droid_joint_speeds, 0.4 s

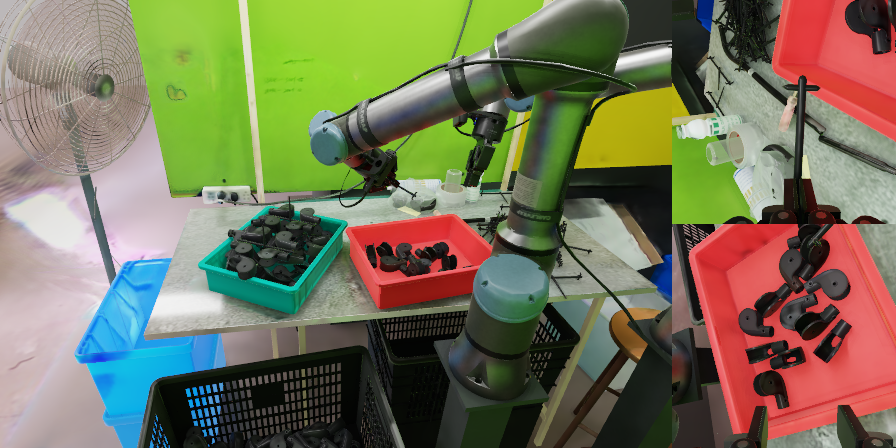R joints -48 -100 -98 -75 119 -34, 399 123 223, -35 34 -87, 88 -20 -43, 48. L joints -40 -91 -118 -85 44 213, 484 302 195, 35 -68 -64, -29 58 -76, 5. Camera -499 608 644, 86 -13 -50, -14 -99 1

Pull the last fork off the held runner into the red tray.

[-0.33, -0.49, 1.03, -0.82, 0.14, 0.57, 0.45, -0.53, 0.27, -0.32, 0.59, 0.03, -0.66, 1.00]
